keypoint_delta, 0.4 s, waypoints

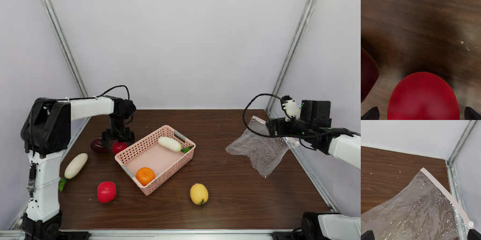R 402 444 534, 2 49 87, 99 -15 6, 95. L -290 603 555, -18 98 4, 94 16 30, 90. Camera 651, 0 63 78, 100 0 0

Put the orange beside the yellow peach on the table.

R500500500500499500500499500 L524429480521498483503506517
